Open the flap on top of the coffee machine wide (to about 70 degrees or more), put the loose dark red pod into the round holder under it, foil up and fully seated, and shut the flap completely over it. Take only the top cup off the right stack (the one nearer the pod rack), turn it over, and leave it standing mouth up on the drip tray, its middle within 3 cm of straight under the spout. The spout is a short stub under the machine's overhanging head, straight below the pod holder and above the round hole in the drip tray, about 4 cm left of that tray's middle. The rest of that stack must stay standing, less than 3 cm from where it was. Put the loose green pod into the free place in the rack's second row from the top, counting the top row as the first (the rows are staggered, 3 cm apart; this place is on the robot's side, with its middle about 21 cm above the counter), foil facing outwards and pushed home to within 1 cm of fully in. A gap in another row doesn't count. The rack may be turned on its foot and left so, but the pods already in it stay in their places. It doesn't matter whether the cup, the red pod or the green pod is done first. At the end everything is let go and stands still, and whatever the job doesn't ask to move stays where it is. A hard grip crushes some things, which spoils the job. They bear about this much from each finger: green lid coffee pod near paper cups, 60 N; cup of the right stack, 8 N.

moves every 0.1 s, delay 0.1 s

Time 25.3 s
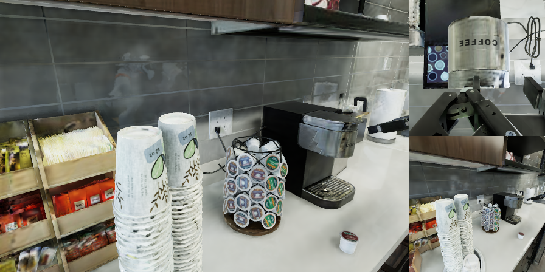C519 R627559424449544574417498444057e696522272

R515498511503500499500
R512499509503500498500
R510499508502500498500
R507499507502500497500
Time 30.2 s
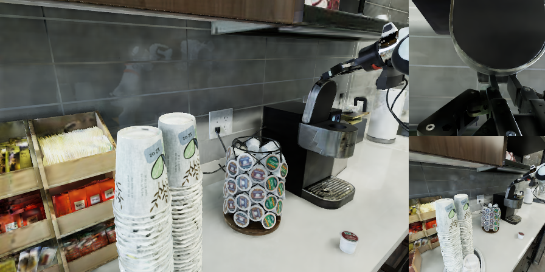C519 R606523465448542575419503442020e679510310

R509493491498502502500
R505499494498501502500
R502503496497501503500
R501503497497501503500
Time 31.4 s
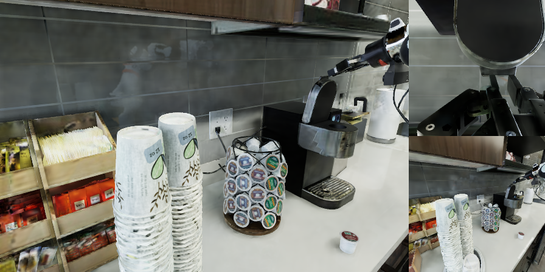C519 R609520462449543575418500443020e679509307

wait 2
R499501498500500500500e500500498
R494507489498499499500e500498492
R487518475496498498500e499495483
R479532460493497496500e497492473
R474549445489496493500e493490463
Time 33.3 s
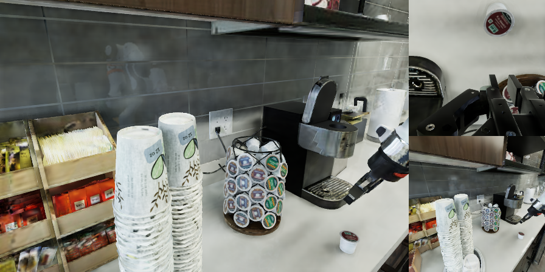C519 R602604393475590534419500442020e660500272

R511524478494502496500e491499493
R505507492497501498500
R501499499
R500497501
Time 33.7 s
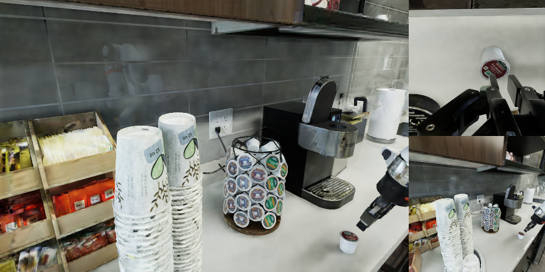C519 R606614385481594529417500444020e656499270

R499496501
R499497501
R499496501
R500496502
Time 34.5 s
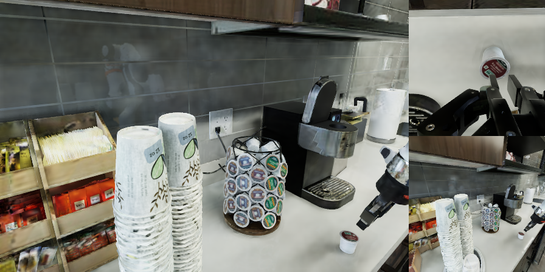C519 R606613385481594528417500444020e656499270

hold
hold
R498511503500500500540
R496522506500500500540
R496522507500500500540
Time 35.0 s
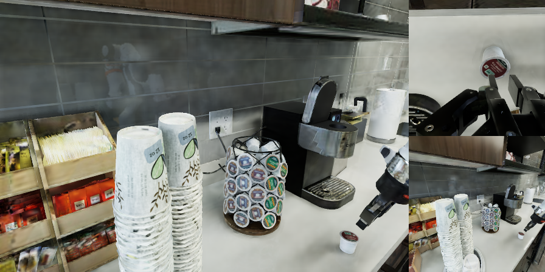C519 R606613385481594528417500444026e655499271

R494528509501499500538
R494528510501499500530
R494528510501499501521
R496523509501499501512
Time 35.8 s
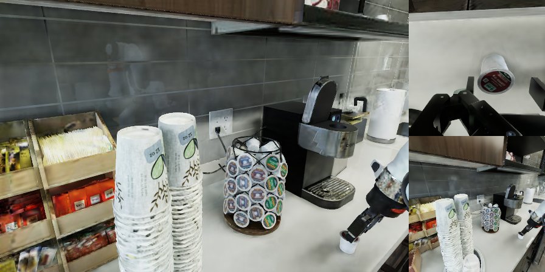C519 R604624387481594527416499446069e650496283

R499514510502497499500
R499514510502497499500
R500512509502497500500
R501509509502498500500
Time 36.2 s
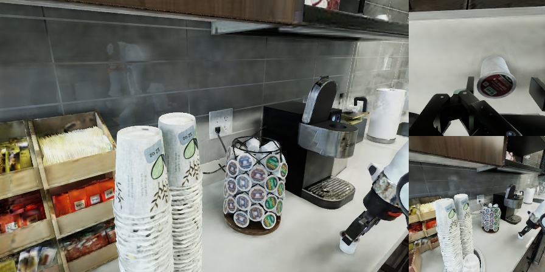C519 R603627388481594527416499445069e648496287

R501506508503498499500
R501504507503498499500
R501504506503497499500
R501504506502497499500
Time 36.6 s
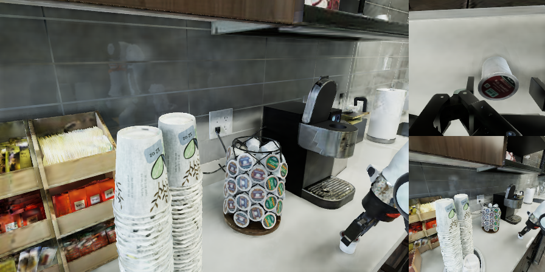C519 R603628389481594527416499445069e647496289

R501504504
R502503503
R501502502
hold
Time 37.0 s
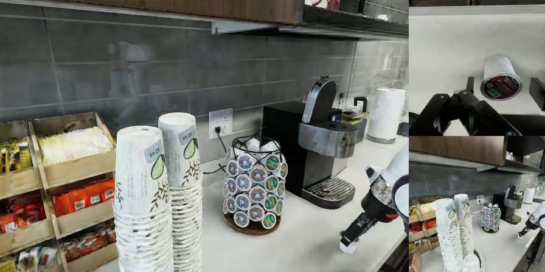C519 R603629390481594528418500443069e647496291

hold
hold
hold
hold
R500499499500501501470
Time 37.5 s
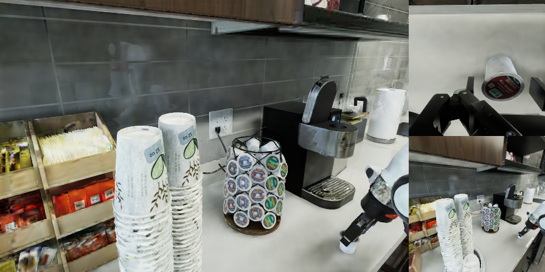C519 R603629390481594528418501443069e647496291

R500499499500501501470
R500499499500500500473
R500499499500500500482
R500499499500500500492
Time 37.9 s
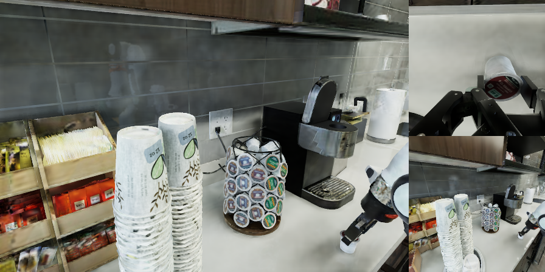C519 R603629390481594528417500444047e647496291

R500499499500500500493
R500499499500500500493
R500499499500500500493
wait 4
R501477505
R503456511
R505436518
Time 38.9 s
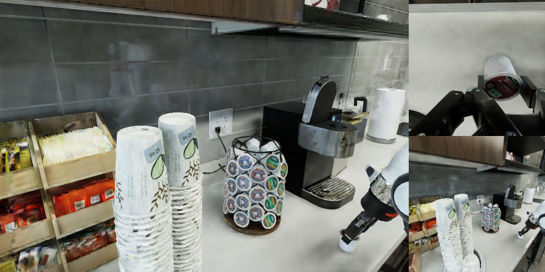C519 R603627391481594528418500443047e648496289

R506424521
R507421522
R507424521
R508427523
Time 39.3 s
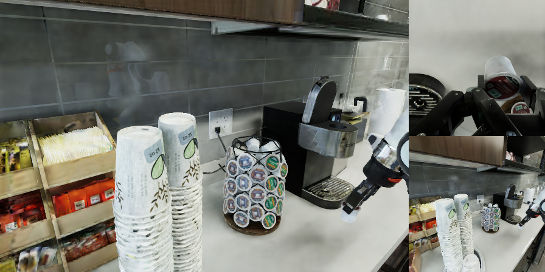C519 R604605397479593529418500442047e653497278

R508430525
R508432527498502498490
R507432529498502497490
R507433530498502497490
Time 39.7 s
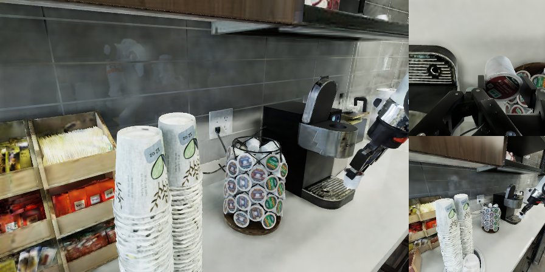C519 R606583404478593529418499442047e656498274

R507433531498501497490
R507437538498501497490
R507440544497501498490
R507456550497500498490
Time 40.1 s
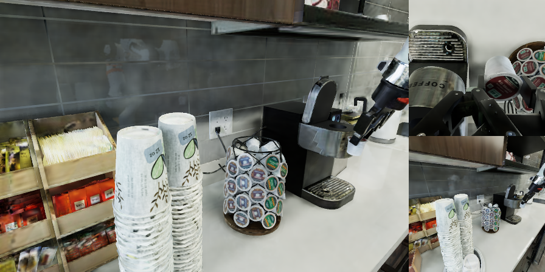C519 R609561411479593531418500443047e655498276

R506470555497499498490
R505482556496499498490
R502492544496499498490
R502498545497499499490
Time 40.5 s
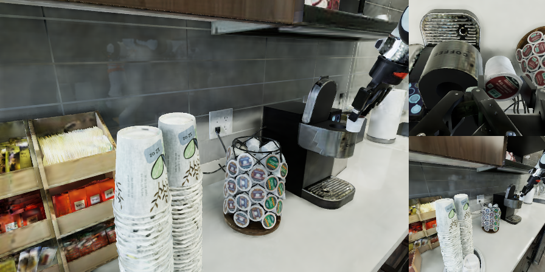C519 R612550423480593531417501444047e650496285

R502501547497499499490
R504503549
R503503542
R502504540
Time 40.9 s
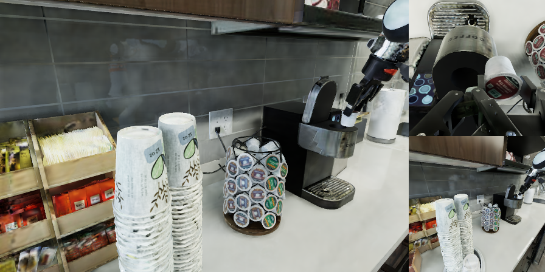C519 R614549435480593530417500444047e644496295

R500505535
R500504532
R500505528
R501504525
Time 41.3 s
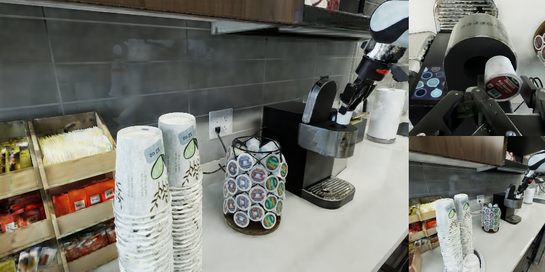C519 R615550443480593530417500444047e640497303

R501504522
R501504519
R501504518
R500504517
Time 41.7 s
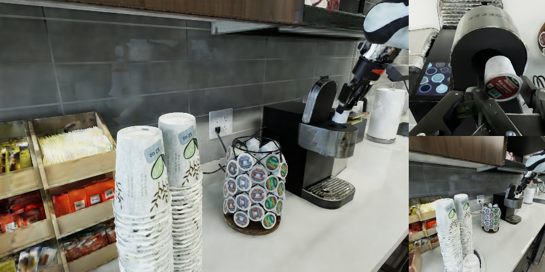C519 R616550447480593529418500443047e637498308

R501505517
R500505514
R500504511
R499504509
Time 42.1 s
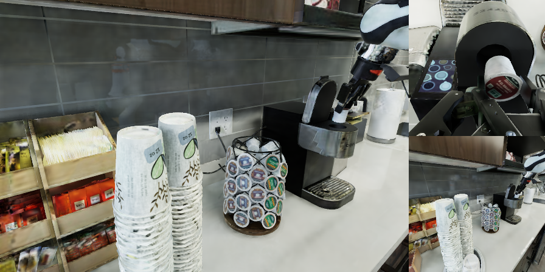C519 R616551450480594529418500443047e636499311

R498503507
R499503506
R499504506
R499504506
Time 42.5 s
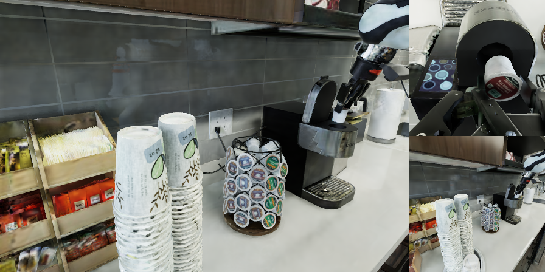C519 R616551451480594529418500443047e635499312

R499503505
R499501503
hold
hold
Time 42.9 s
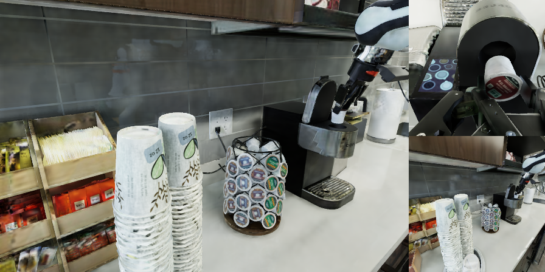C519 R616552452481594528418500443047e634500314

R501499498
R500499498
R500500498
R499500498
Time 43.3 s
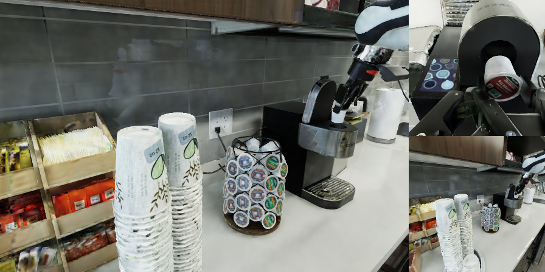C519 R616552452481594528418500443047e634500314

R499500498
R499500498
R499500498
R499500498
R500508497
R500516496
R500516496
R500519498
R499517499
R499517500
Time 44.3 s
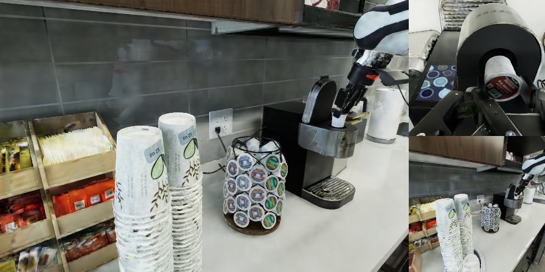C519 R617556452481595526418499443047e634500314

R498512500
R498511500
R497510500
R497511500
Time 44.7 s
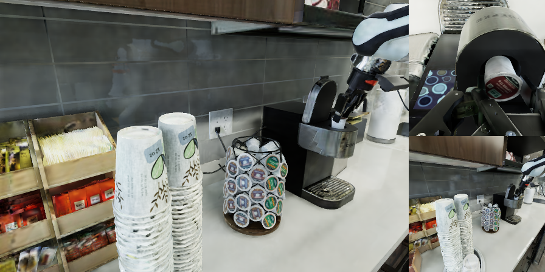C519 R617559452481595526418499443047e634500314

R497511500
R498511500
R498508500
R498505500
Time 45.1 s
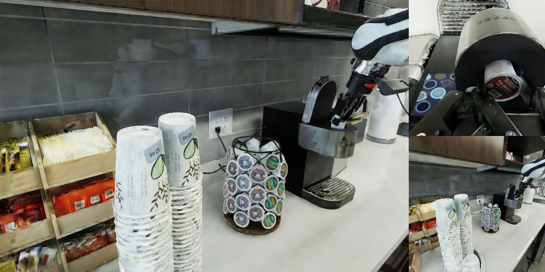C519 R617562451481595526418499443047e634500314

R497503500
R497502500
R497502499
R498501499
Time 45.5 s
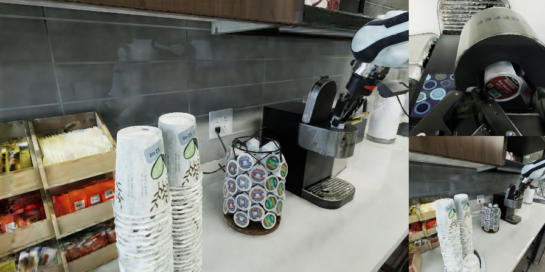C519 R617563452481594527418500443047e634500314

hold
hold
hold
hold
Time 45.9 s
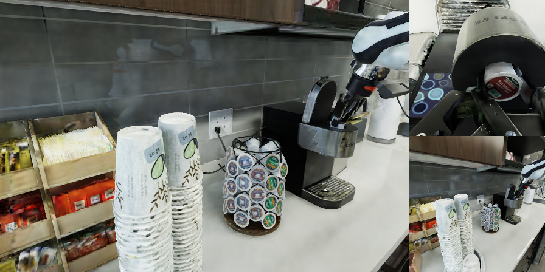C519 R616563451480594528418500443047e634499313

R501500501500500499514
R501500501500500499513
R501500501500500499513
R502500501500500499505
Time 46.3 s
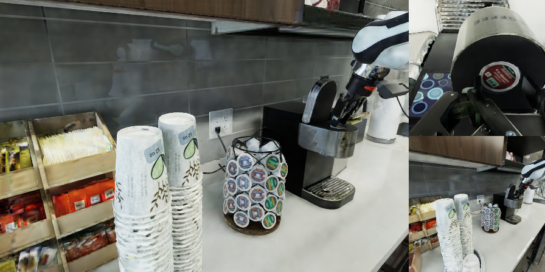C519 R616563451480594528418500443057e634499313

R502501501
R502501501
R502501501
R502501501
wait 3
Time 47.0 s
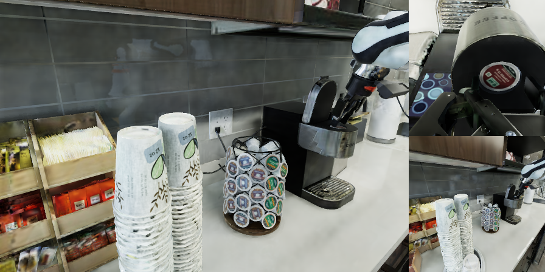C519 R616563451481594528418500443059e634499313

R501478500502501501500
R501456499503501502500
R502435497507501505500
R503423492510501508500
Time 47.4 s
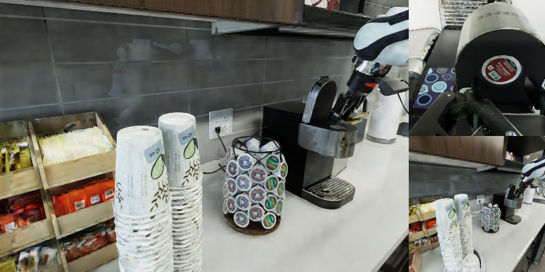C519 R616558452480593531418502443059e635499311

R504421487512501510500
R504422485512500512500
R501446488508500510500
R497470492504500507500
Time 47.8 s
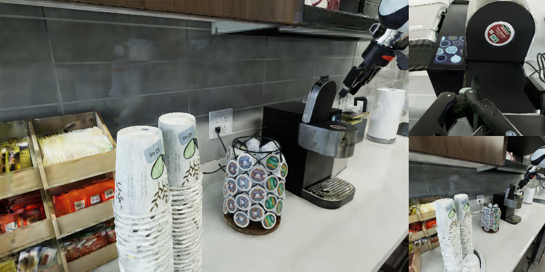C519 R619535450474586543418503443059e640497304

R495490497501500504500
R493501500
R493503501
R494502501
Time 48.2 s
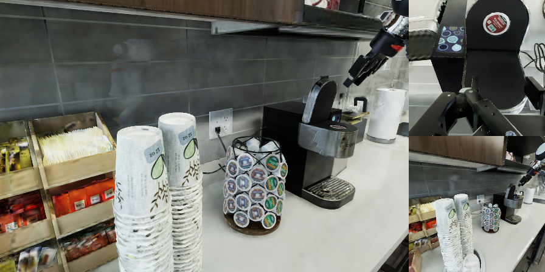C519 R619530449471584546418502443059e642496301

R496501501
R498500501
hold
hold
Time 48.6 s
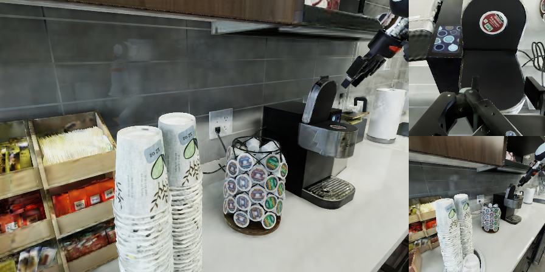C519 R618530449470584545418500443059e642496301

hold
hold
R492485513507500504460
R483471526514500509460
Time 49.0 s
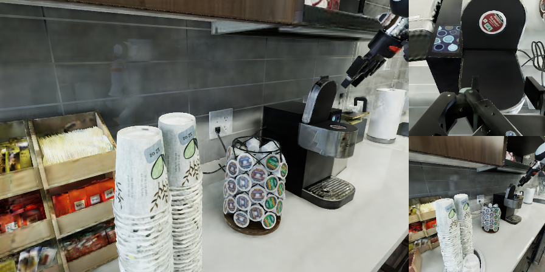C519 R618530449469583545417500444058e642496301

R475463538519499512463
R470462544521499513472
R469476546518499510482
R470489547516499507491
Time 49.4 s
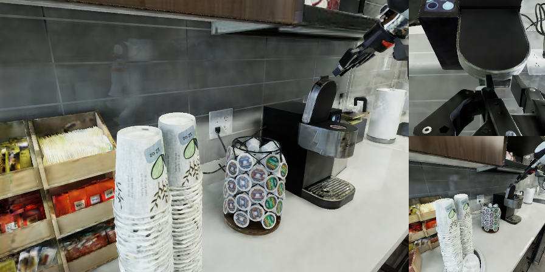C519 R611520459458569559417498444024e641497303

R473498544513499505500
R476511541509500502500
R479519538505500500500
R492515517503500499500
